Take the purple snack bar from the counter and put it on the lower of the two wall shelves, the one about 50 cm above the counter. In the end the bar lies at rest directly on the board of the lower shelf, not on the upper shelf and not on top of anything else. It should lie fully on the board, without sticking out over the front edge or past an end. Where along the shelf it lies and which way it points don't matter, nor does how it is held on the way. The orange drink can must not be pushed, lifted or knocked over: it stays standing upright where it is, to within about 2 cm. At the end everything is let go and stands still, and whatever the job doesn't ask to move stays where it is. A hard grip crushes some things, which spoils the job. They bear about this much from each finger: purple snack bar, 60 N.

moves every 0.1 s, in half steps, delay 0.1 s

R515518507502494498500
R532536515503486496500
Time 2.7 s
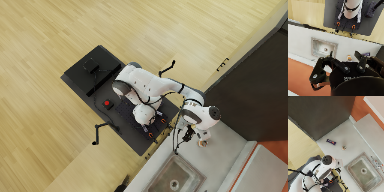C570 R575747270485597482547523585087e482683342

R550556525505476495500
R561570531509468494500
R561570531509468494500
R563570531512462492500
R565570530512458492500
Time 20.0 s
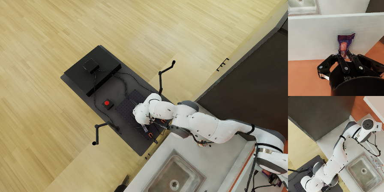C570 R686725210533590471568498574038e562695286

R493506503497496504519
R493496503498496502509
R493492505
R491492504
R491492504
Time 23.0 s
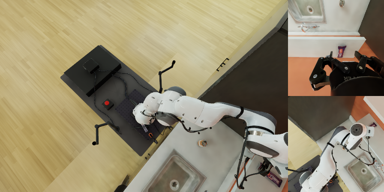C570 R665707227531590470565503576087e541678300

R514498503503504495500
R512498502503502496500
R510498502
R508500502
R506500499
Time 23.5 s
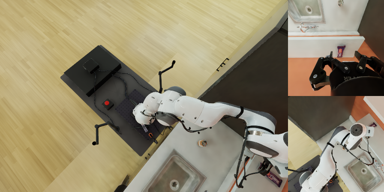C570 R666707227532590470566501575087e541678300

R505500497
R505500497
R505500497
R505500497
R505498497
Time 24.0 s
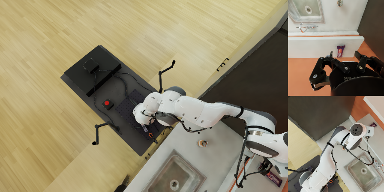C570 R666707227532590471566500575087e541678300

R505498497
R502496498
R502496498
hold
hold
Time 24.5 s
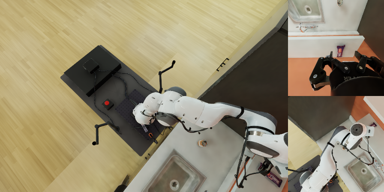C570 R667707227533590471566500575087e542678300

hold
hold
hold
hold
hold
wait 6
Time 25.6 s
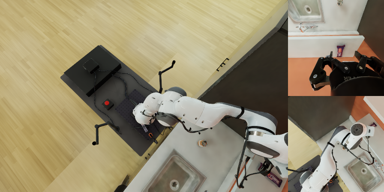C570 R667707227533590471566500575087e542679300

hold
hold
hold
hold
hold
